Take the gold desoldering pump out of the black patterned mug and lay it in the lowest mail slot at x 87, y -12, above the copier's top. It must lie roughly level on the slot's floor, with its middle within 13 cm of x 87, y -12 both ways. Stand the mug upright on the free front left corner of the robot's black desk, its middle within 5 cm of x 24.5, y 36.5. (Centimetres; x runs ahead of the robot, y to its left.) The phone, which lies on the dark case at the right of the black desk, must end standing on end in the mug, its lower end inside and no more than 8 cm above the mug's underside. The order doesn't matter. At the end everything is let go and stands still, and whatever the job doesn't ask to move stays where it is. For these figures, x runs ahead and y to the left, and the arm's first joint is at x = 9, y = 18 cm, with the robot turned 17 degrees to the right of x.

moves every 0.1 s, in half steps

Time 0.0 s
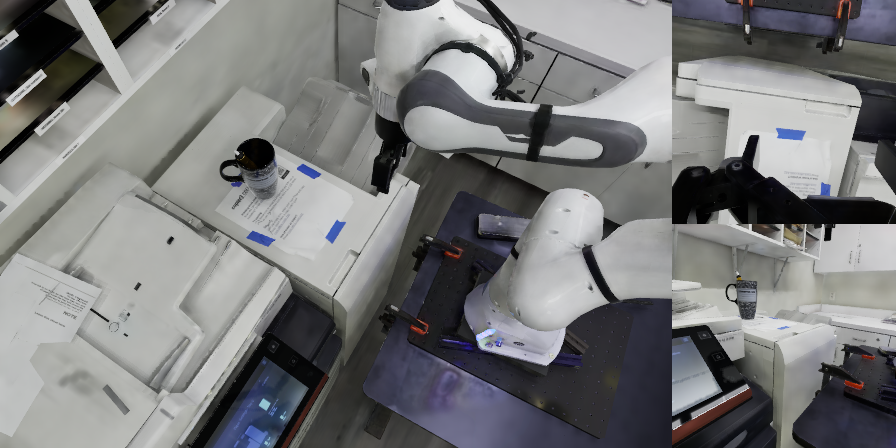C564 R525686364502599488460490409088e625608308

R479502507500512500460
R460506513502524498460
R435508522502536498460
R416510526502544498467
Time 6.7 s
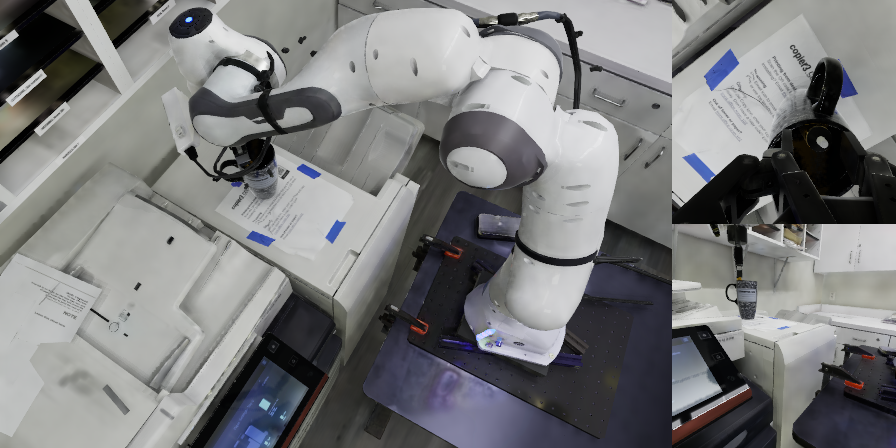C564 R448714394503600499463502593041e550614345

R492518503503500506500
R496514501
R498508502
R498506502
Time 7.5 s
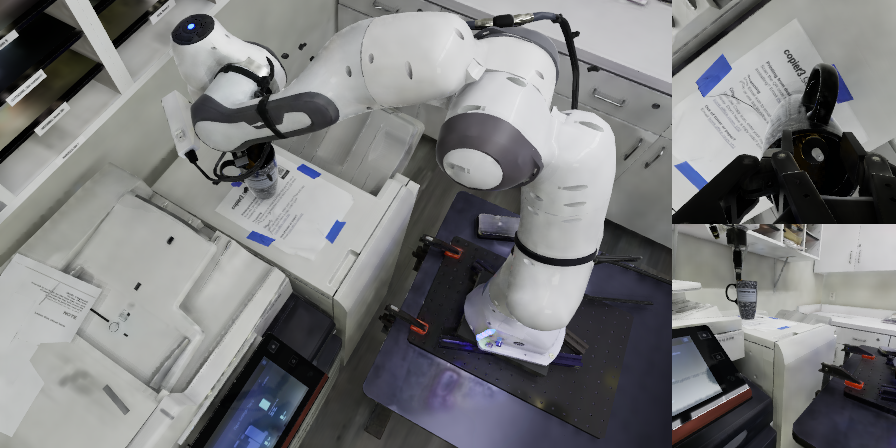C564 R447717395501600501463500593041e549614345

R504498497
R504494497
R504494497
R502494496
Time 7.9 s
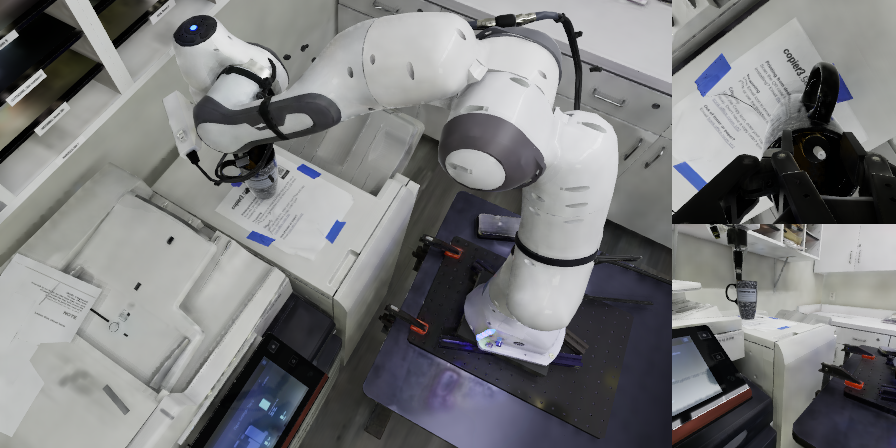C564 R447717395500600501463499593042e550614344

R500498496
R500500498
hold
hold
hold
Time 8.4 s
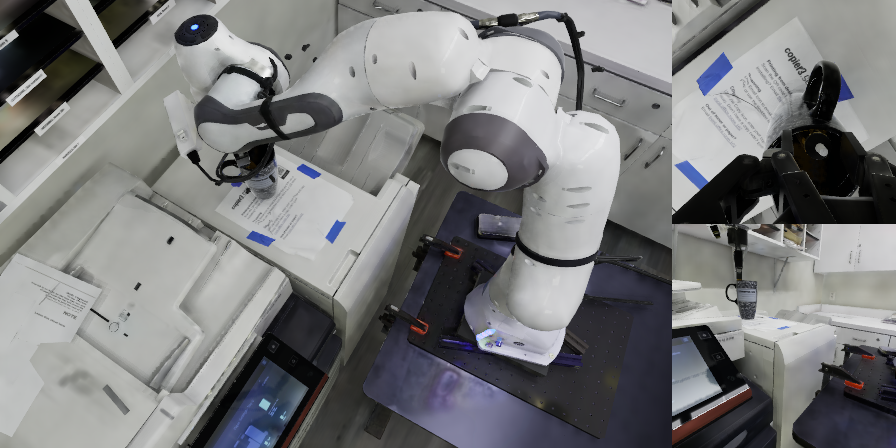C564 R448716395500600501463499593042e550613344

hold
hold
hold
hold
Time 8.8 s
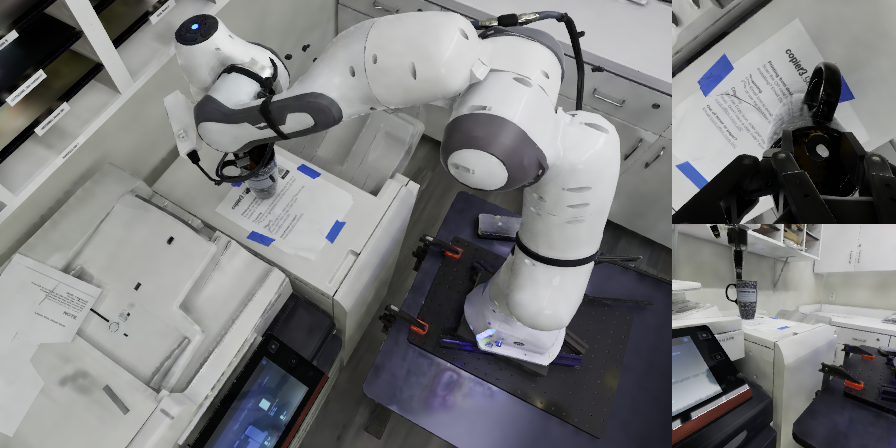C564 R448716395500600501463499593042e550613344

R498500502498500500460
R498500502498500500460
R498500502500500500461
R498500502500500498471
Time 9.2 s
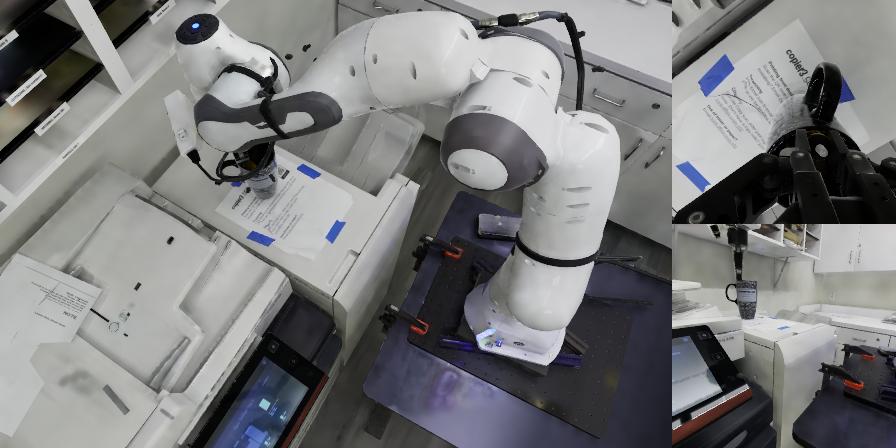C564 R448716395500600500463500593020e550613344

R498500502500500498480
R498500502500500498480
R498500502500500498480
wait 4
R502468498500490498490
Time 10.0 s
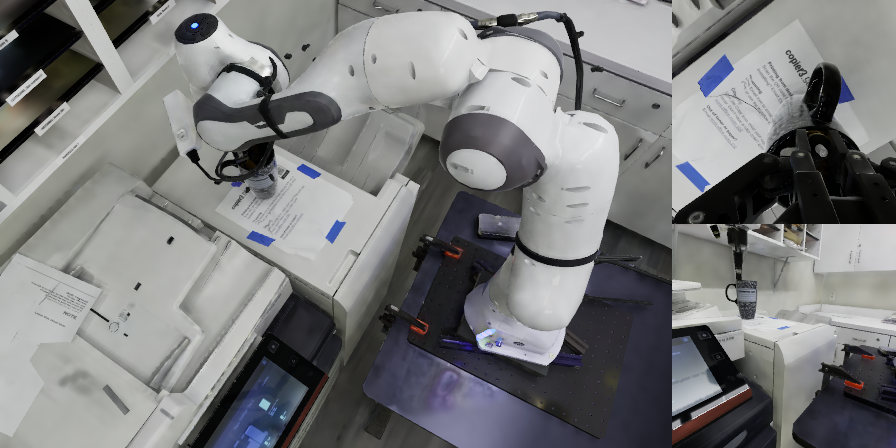C564 R447716395500600500462500593020e550613344

R505436495500478498490
R507398493500466500490
R512372487500458500490
R516354486500454500490
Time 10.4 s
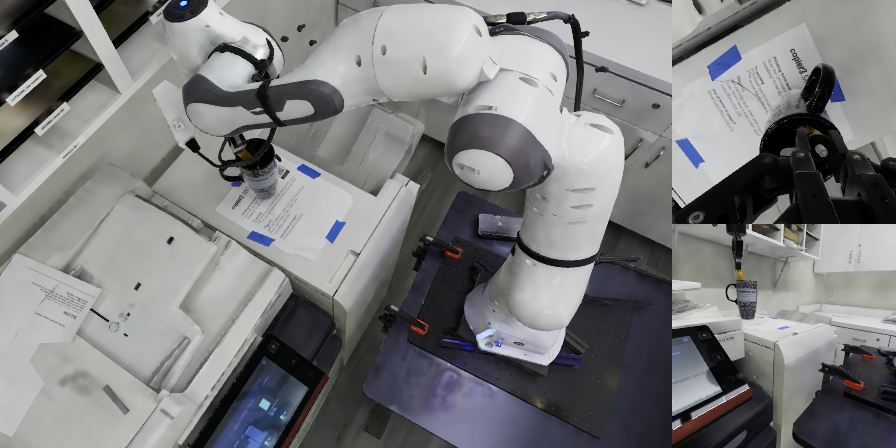C564 R447704394501600500448501585020e552612343

R518348482500450500490
R520348484500448500490
R522350487500448500490
R523382491503448504490
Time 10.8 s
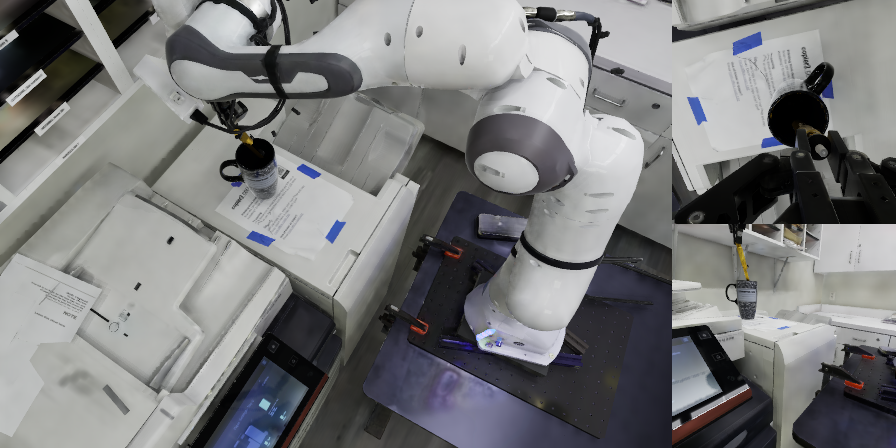C564 R448682392500600500428500569020e557609340

R525412497507448509490
R524448499510448513490
R527470497514448516490
R527484497518450518490
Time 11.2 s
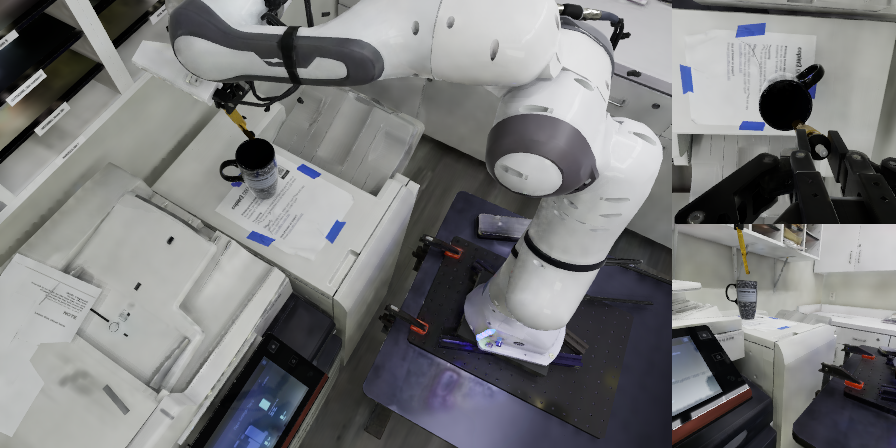C564 R449671393494600503413493548020e562606338

R529490495520450521490
R533490496524450521490
R537490496526450521490
R539490495526450519490
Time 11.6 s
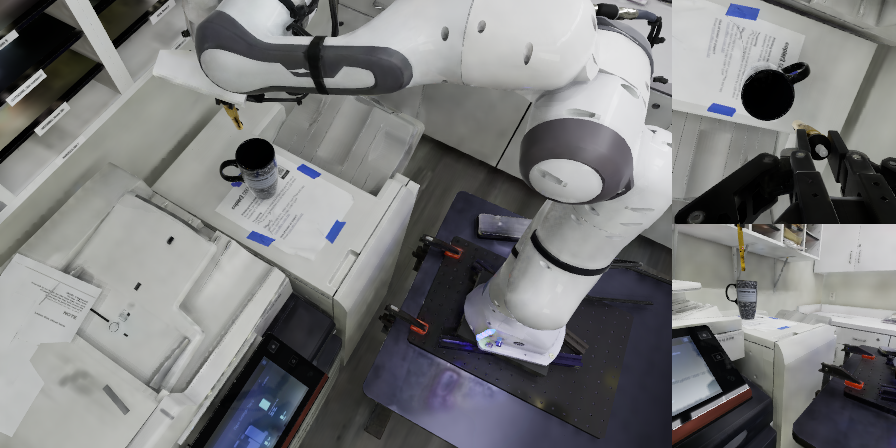C564 R450669394483598509405481524020e569603334

R541490495528450520490
R541490497530450518490
R542490499532452518490
R542490499532452518490
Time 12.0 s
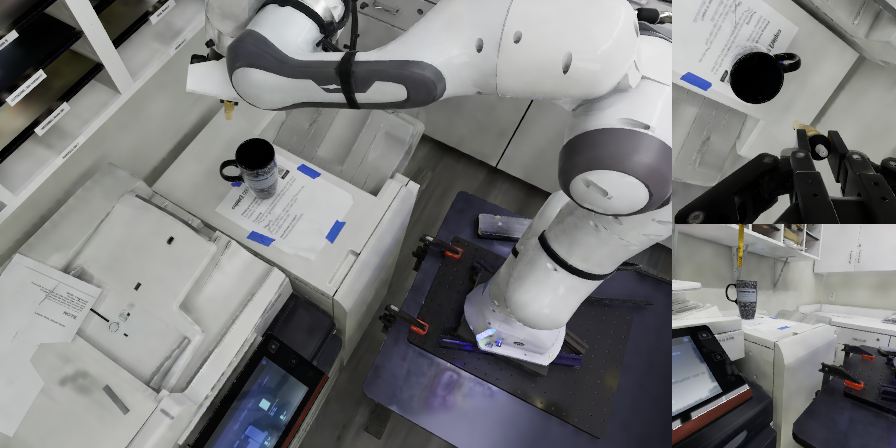C564 R452667394472595516404472496020e578601329

R542490501534454516490
R542490499536454515490
R540490499536454515490
R540490499539454513490
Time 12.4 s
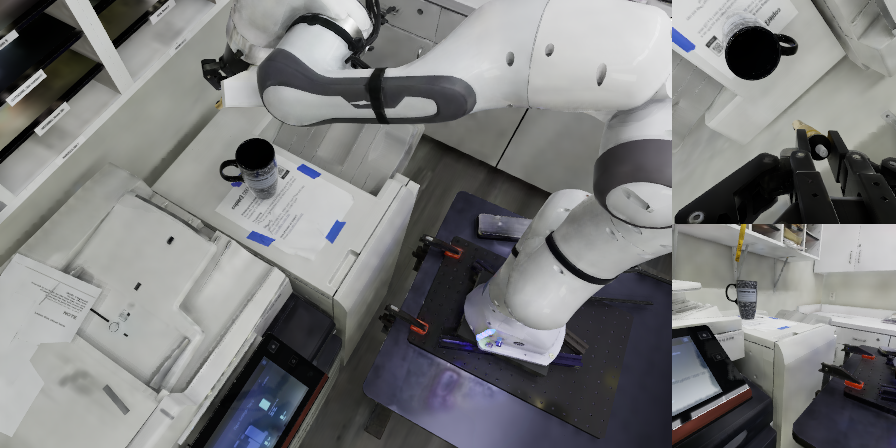C564 R454665395462590522410469470020e586600325

R540490499541454513490
R541488497541456513490
R539488495543456511490
R539488495543458511490
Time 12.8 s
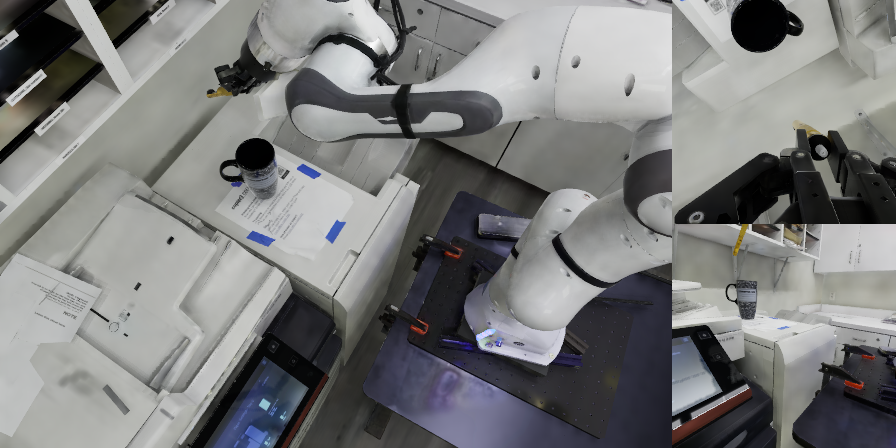C564 R457663396452583528421472446020e593599323

R537488492545458510490
R537488492545458510490
R537486492547460510490
R535486492547460508490
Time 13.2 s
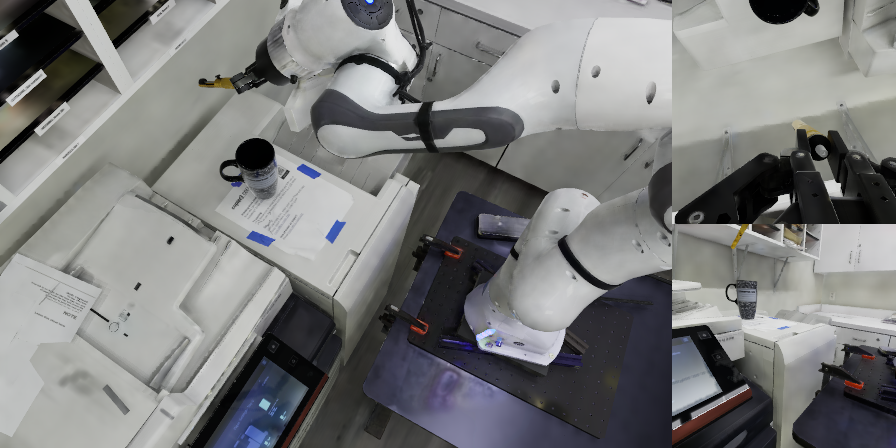C564 R460660397443575534434483427020e599600321

R535486490547462508490
R537482490546468516490
R542478489543474523490
R548474490540484533490
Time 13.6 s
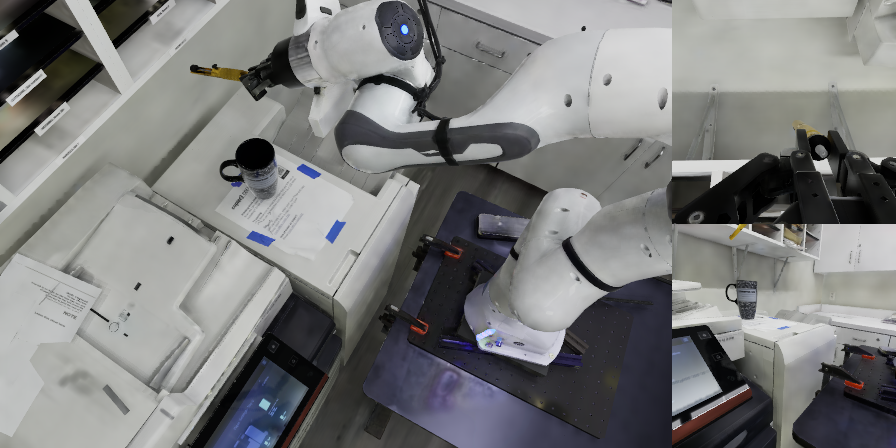C564 R462657398433562540446496416020e603600319

R554472490537490541490
R558470491537496547490
R560470489534498549490
R548482484526498533490
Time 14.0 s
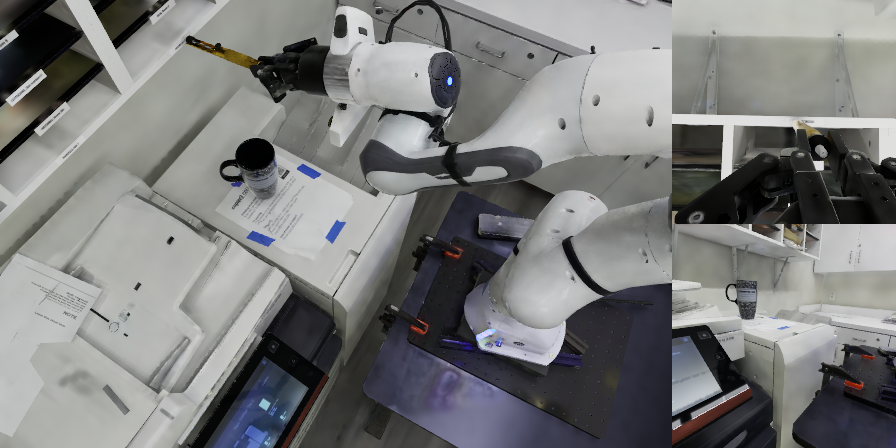C564 R467652399421539547448498415020e604601315

R536492482516498518490
R524496483509498509490
R516492484507498507490
R516492486507498505490
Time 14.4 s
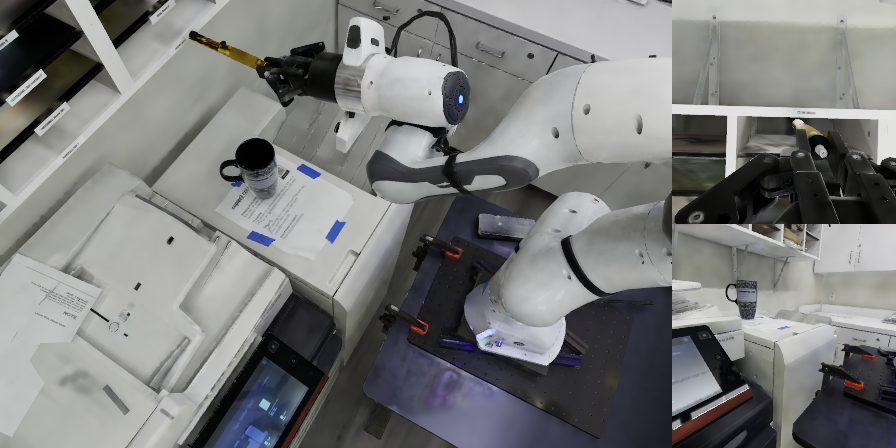C564 R469652398419534548448499414020e603601314

R516494488505498505490
R516498488
R513498492
R509498493
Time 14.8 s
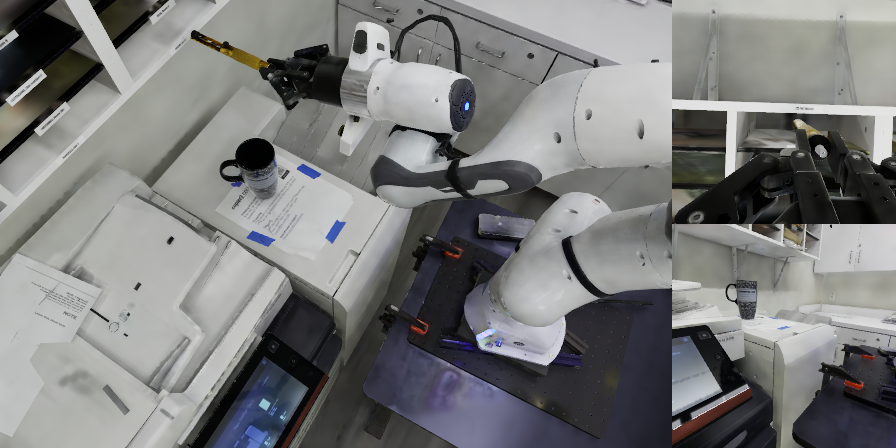C564 R470652397418532548449499414020e603601313

R504498497
hold
hold
R498500502
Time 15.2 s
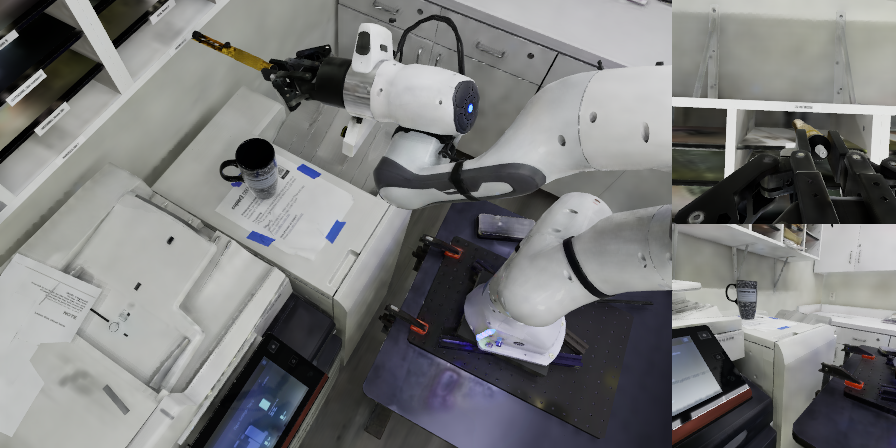C564 R471652396418531548449500414020e604601312

R498500504
R498500504
R498500504
R498500504
R498500504
R498500504
R472500519
R444502533
R439500535
R422502545
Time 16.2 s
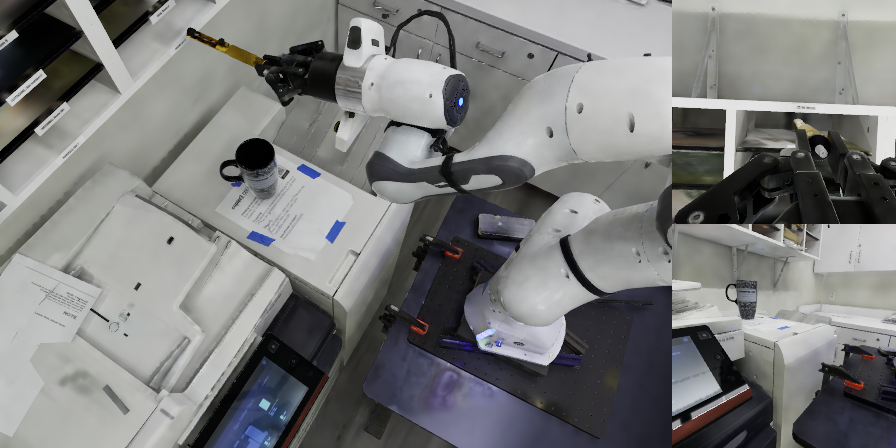C564 R467652399418532548449500414020e600600315

R411502550
R409500549
R403498553
R398498556
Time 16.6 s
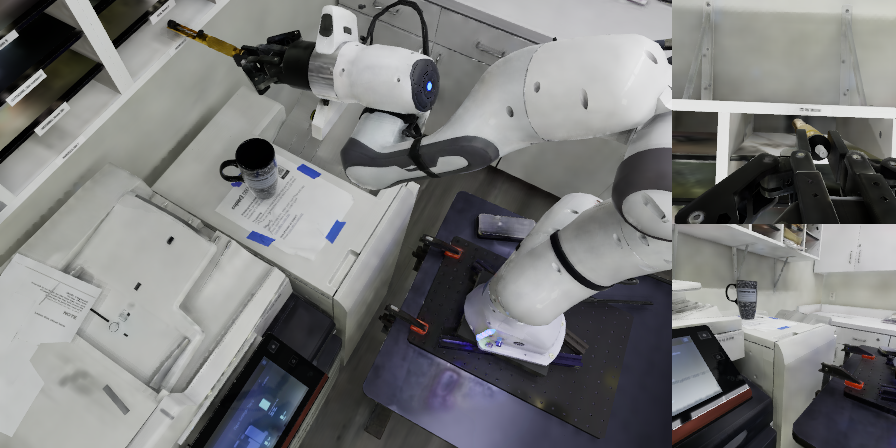C564 R457652406419532548449500414020e590599322

R396498556
R394500558
R392502559502498500490
R392502557
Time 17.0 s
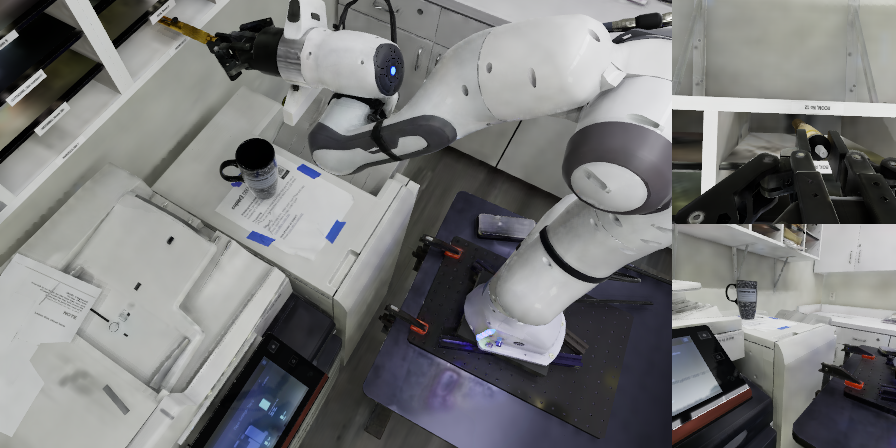C564 R445652413418531548449500414020e579601330

R394504558
R401506550
R410506543
R421506533
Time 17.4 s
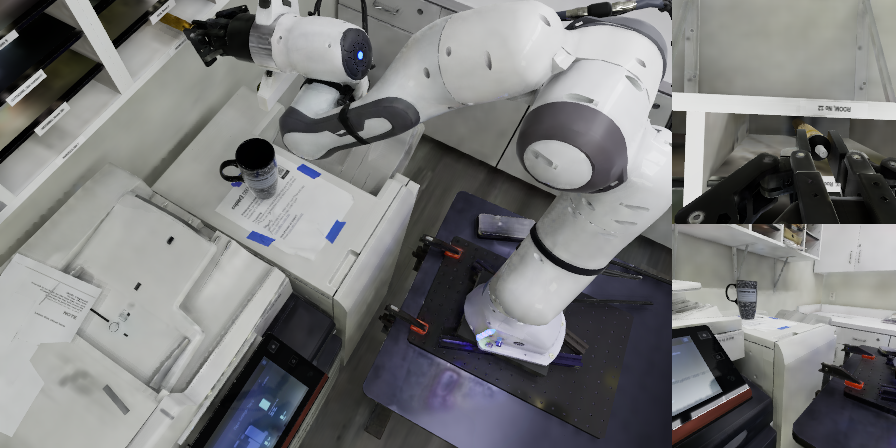C564 R434652421418531548450500414020e570604338

R437506520
R446506514
R453508508
R455510505
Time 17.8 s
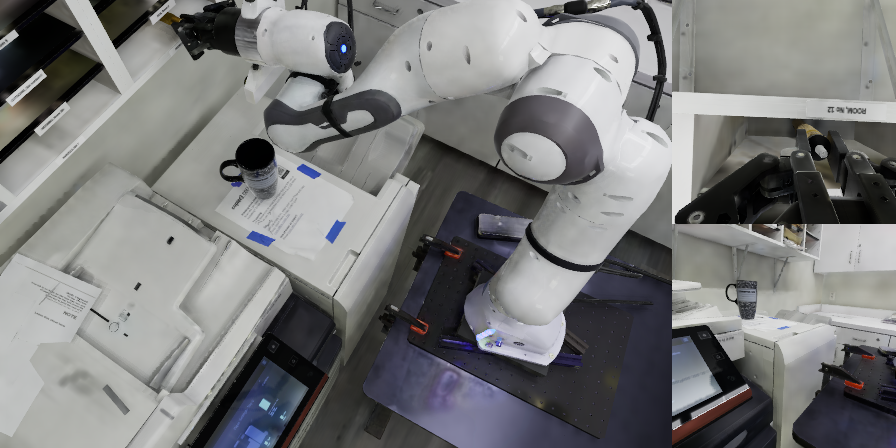C564 R428652424418530548450500414020e565606342

R459510503
R461512503
R464512502
R463512504
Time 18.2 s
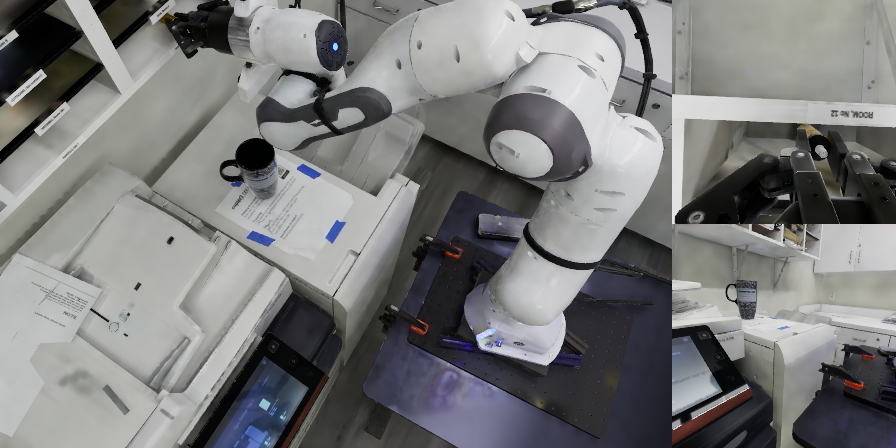C564 R425653426418530548450500414020e563607343

R466510500
R472508499
R476508495
R481508494
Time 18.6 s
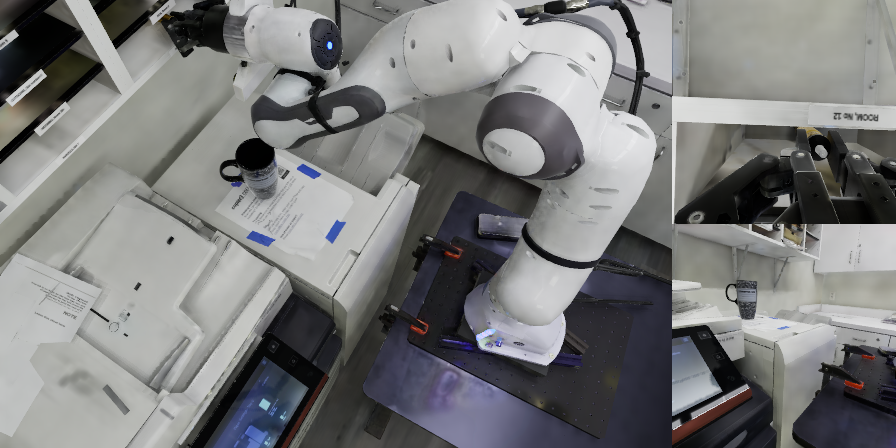C564 R424653427418530548450500414020e561608344

R483508492
R485508492
R487506492
R491504495
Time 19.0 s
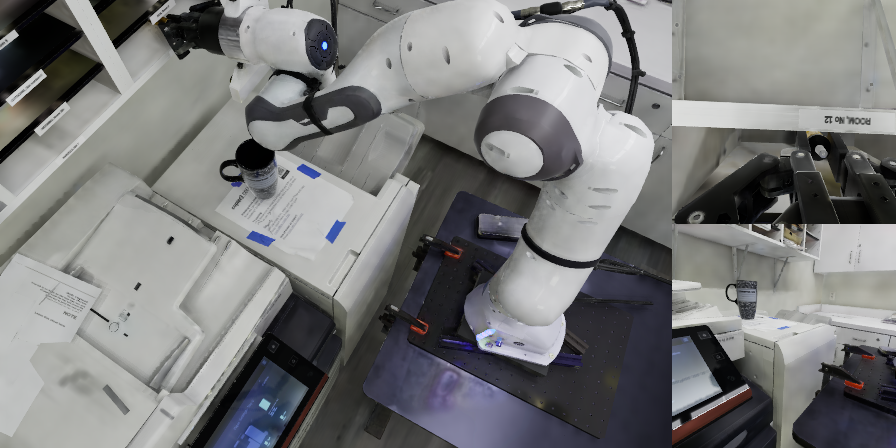C564 R422654426418532548450500413020e561608344

R496502500
hold
hold
hold
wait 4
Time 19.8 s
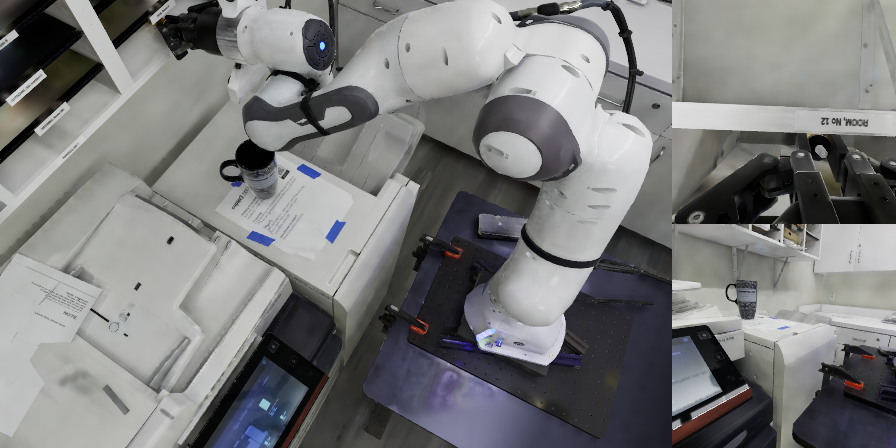C564 R421654426418532548450500413020e560608344

R504500500500500500516
R504500500500500500516
R506500497500500500516
R509500493500500500509
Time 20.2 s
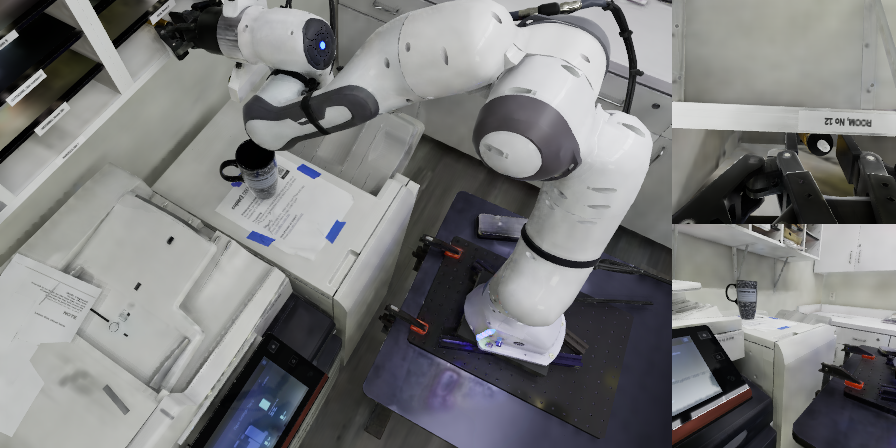C564 R422654426418532548450500414036e560608344

R533498480
R555494464
R581500449500500498500
R598506438500498496500
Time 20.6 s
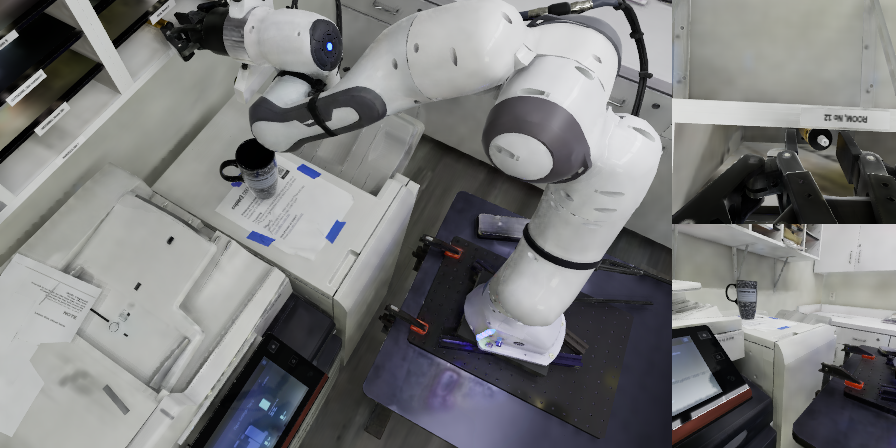C564 R426654424419532548449501414036e563607342

R588510442
R577520449500494482500
R562528455500492468500
R555540462497490455500
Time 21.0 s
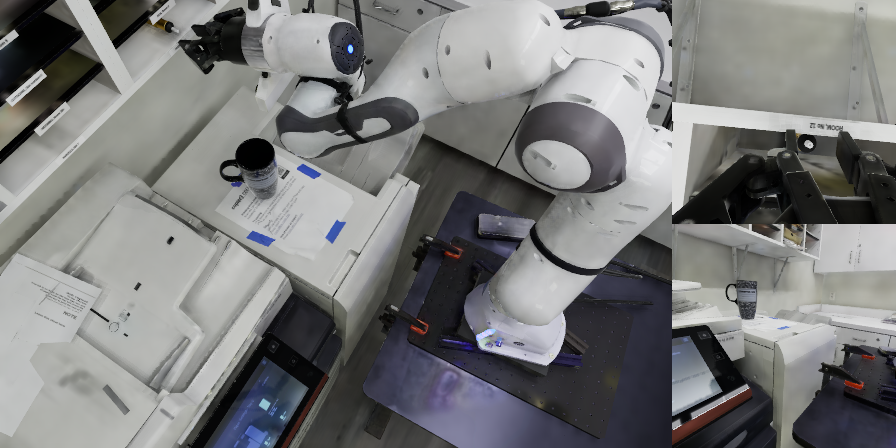C564 R434656419421540546453508412036e571603337

R551532476499496458500
R544532473496492463500
R537538462495486461500
R536552456493480455500
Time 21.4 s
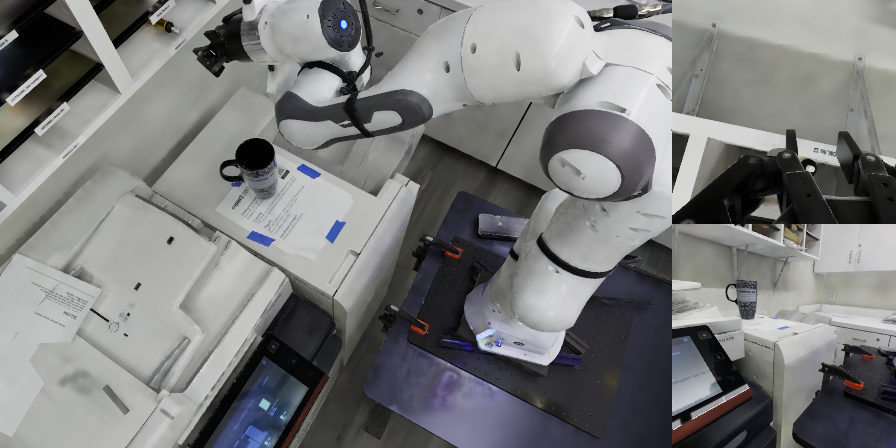C564 R439661418430556544457517411036e576602334

R540558457494478451500
R540552467496478449500
R540546473496478451500
R533544474494476451500
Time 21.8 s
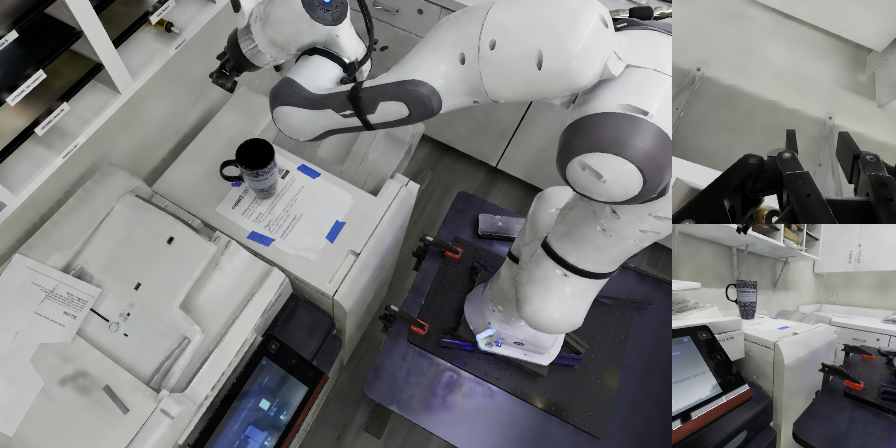C564 R444670413443574535473523407036e578601333

R530544471494476451500
R528546471492474453500
R522546472495472455500
R517548476497470455500
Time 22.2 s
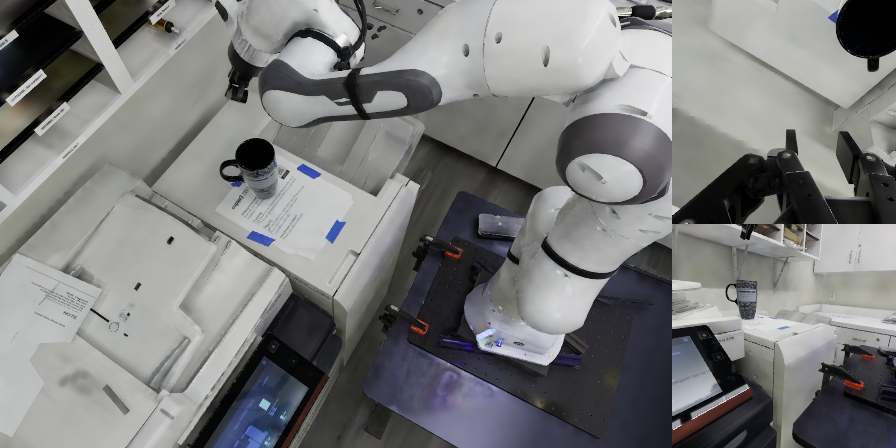C564 R450676408459588525492524403036e578601333

R513548477501468458500
R511548479503466458500
R511548479505464458500
R510546481507464457500
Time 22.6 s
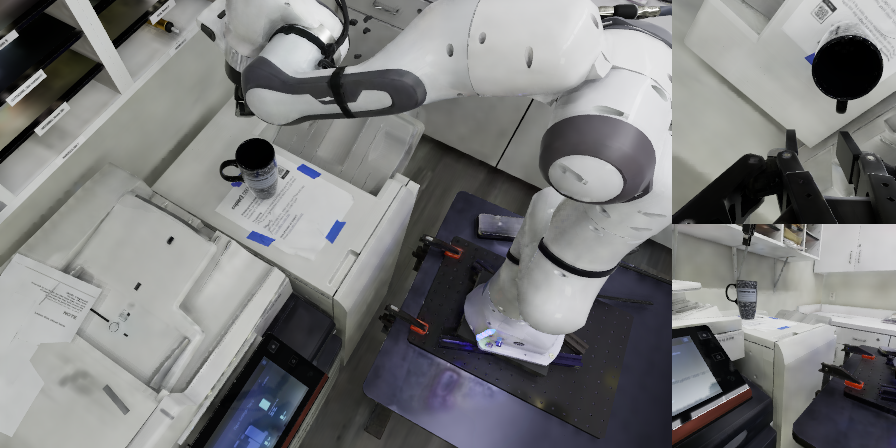C564 R453684403474595518514522404036e573602334

R510546481510464455500
R511546479510464455500
R509546479510464455500
R509548479509464457500
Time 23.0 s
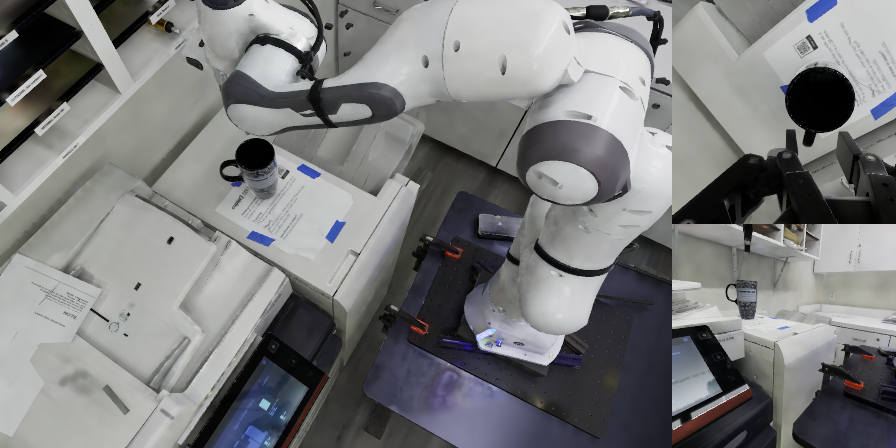C564 R456691397492598516536518409036e567604334

R510546481509464457500
R510546481511464457500
R505532493510474469500
R503528494510476471500
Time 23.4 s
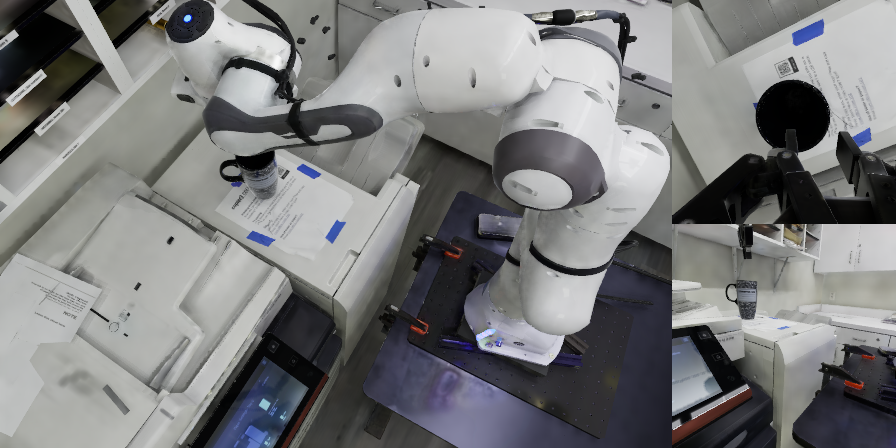C564 R458697392508598518554511417036e561606334

R504524497509478473500
R506522497509478473500
R502516500508484481500
R500514502508486483500
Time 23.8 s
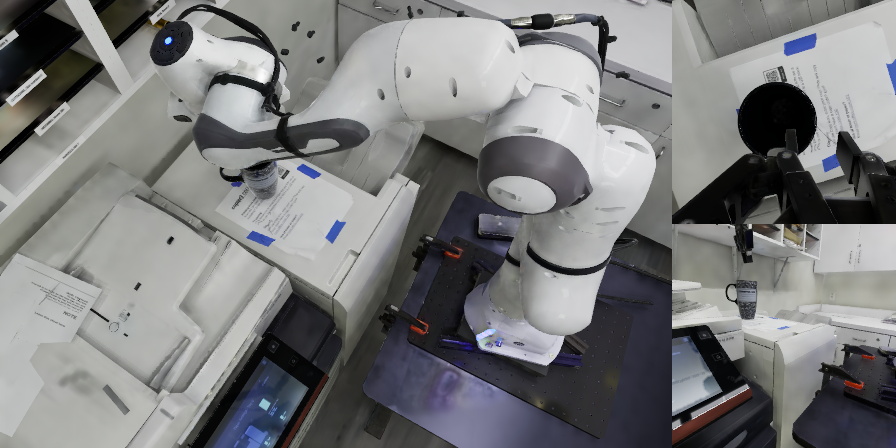C564 R459701390517597520563505422036e557607334

R501512504510488485500
R501512504510488485500
R502512502510488485500
R500514500508488483500
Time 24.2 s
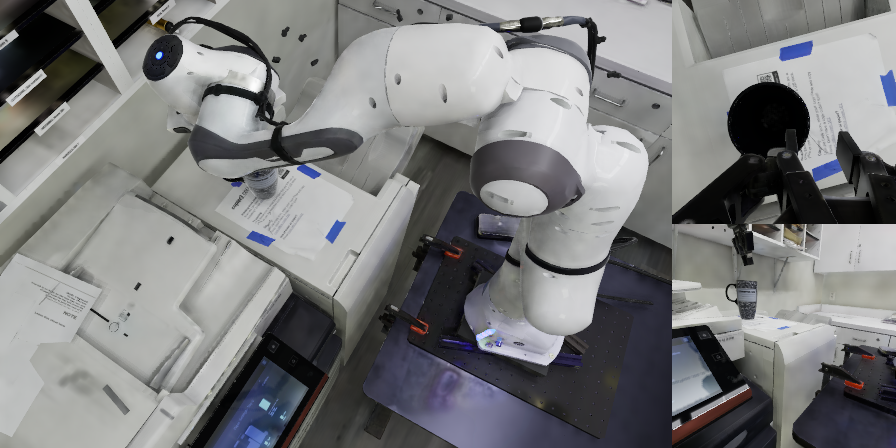C564 R460703389522595522568501426036e555609334

R500512502508488485500
R497508506507490489500
R495504509509494493500
R497500512509496495500
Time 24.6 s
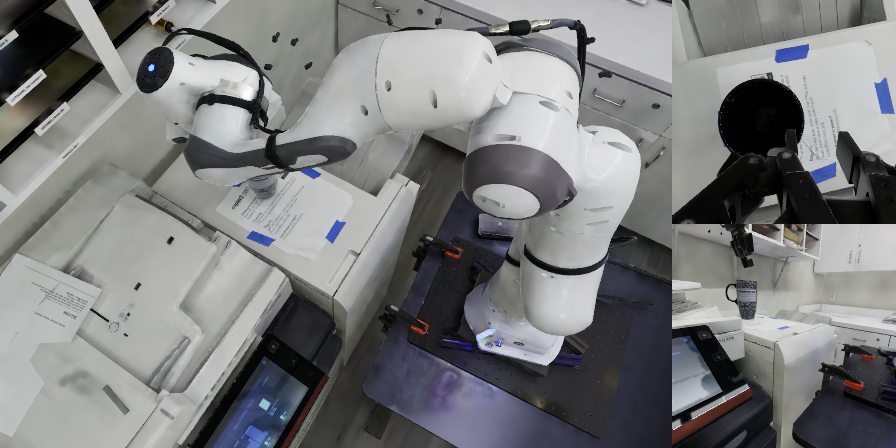C564 R461705388526594523571498429036e553609334

R497498512508498497500
R497496512508498497500
R497496512508498499500
R495498507506500499500
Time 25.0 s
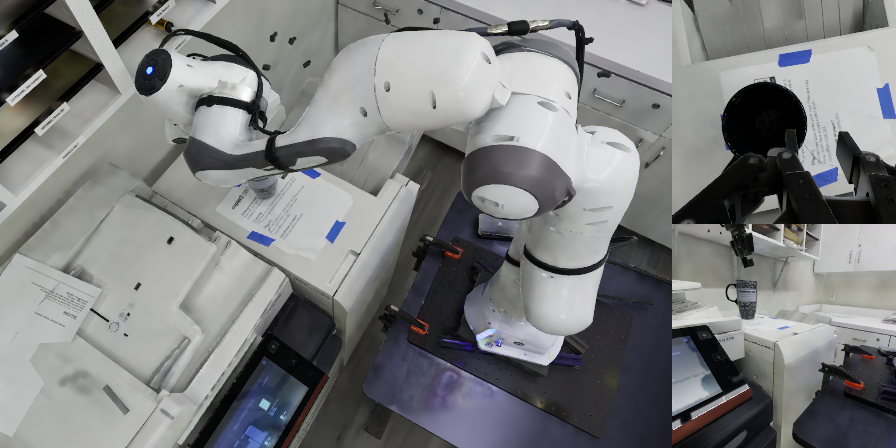C564 R461704389526593525572499430036e552610334

R498500504
hold
hold
hold
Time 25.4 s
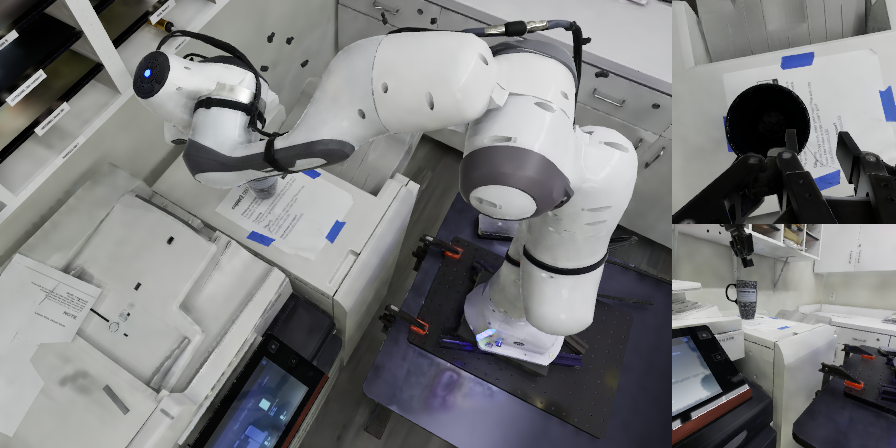C564 R460704389527593526572499430036e552610334

hold
hold
hold
hold
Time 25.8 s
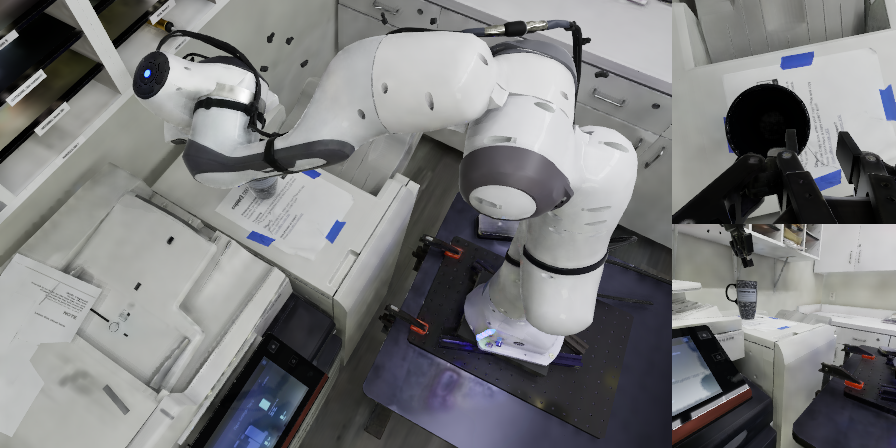C564 R460704389527593526571500429036e552610334

R507526507
R513550512
R512550514
R512560516
R508560515
